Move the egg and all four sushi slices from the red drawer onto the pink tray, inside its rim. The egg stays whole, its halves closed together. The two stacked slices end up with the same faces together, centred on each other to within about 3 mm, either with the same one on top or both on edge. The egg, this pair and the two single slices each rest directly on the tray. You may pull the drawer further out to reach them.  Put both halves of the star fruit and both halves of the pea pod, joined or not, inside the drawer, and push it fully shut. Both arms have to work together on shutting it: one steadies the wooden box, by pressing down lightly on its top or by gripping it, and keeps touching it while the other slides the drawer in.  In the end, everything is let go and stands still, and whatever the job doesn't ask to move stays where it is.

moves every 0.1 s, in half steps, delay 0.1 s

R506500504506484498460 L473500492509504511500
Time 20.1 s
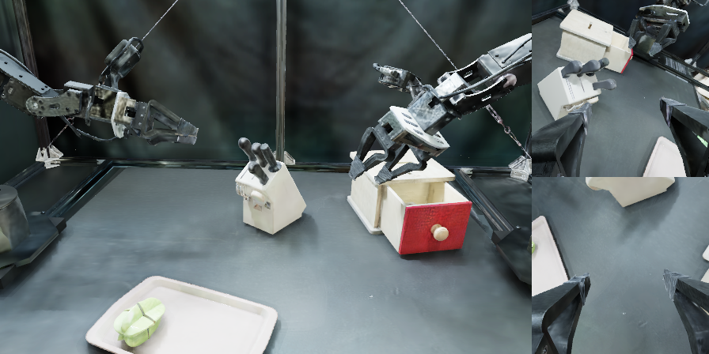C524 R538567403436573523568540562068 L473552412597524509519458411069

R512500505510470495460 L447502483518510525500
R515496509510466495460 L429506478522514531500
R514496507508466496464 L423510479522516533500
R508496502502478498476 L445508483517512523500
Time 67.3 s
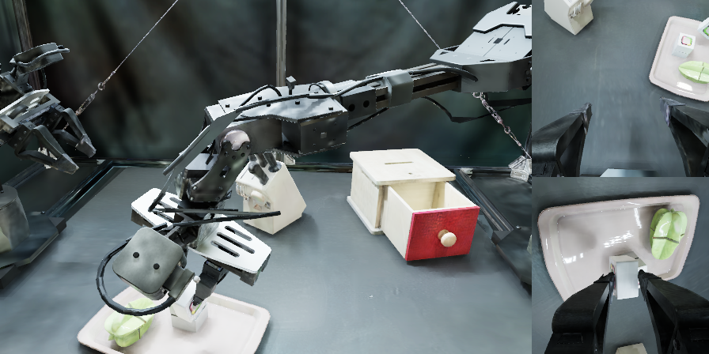C524 R477584352474595514412470537020 L432560404576565501503498400069

R500496496
hold
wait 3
R496500496488498503490
R492500497476494505490
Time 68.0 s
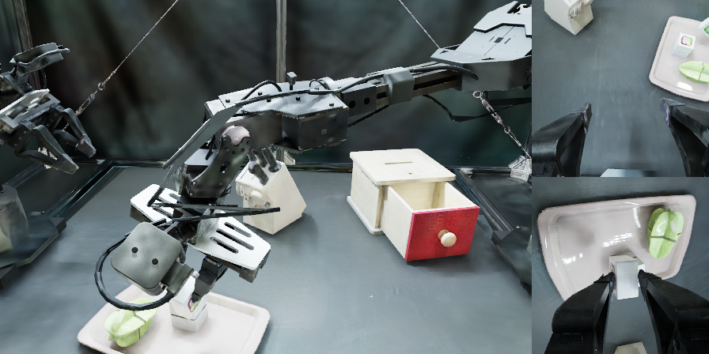C524 R476583352473595513412470537020 L432560404576565501503498400069

R490502501470494508490
R489504511468496506490
R489508511468498504490
R492510504468496504490
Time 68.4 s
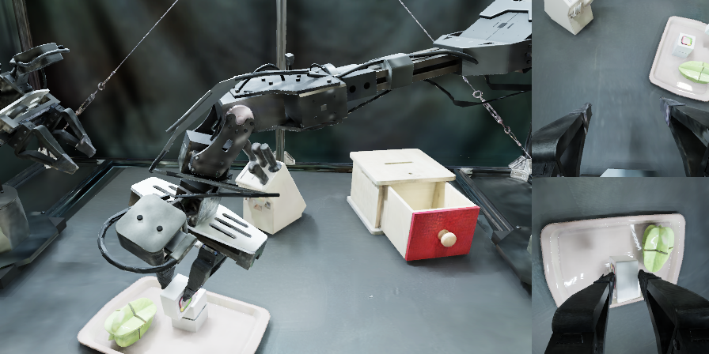C524 R474582351467594496412471539020 L432560404576565501503498400069

R496510502478498501490
R500510504490500501490
R504524502
R504534500
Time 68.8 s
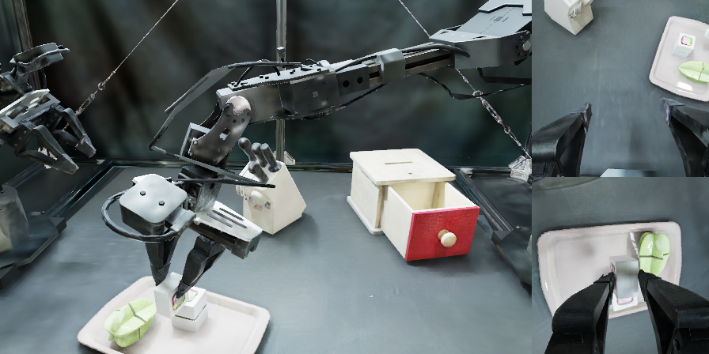C524 R472582352465592485413474541020 L432560404576565501503498400069

R502542500
R502552500
R504560502500498494490
R506566502500498492490
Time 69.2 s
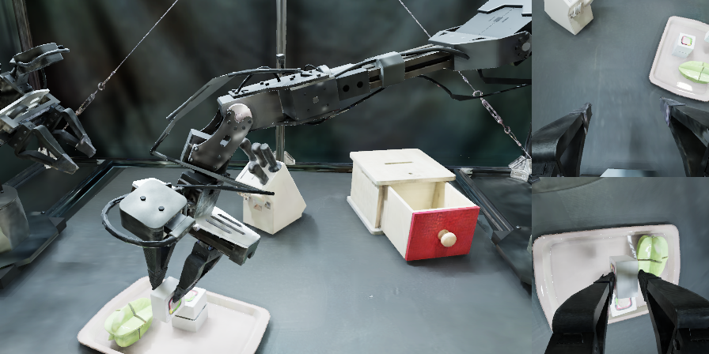C524 R471584351463591484413472541020 L432560404576565501503498400069

R508558502502500492490
R508556502502500494490
R508554503502500494490
R508554503502500492490
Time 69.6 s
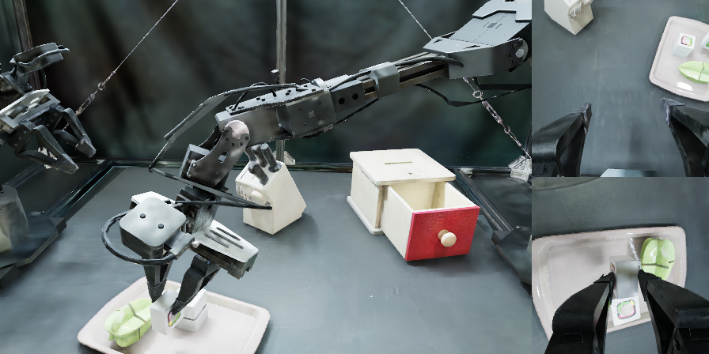C524 R470588351463592484413472541020 L432560404576565501503498400069

R510556503502500492490
R508552503500500492490
R508552503500500494490
R510548505502500494490
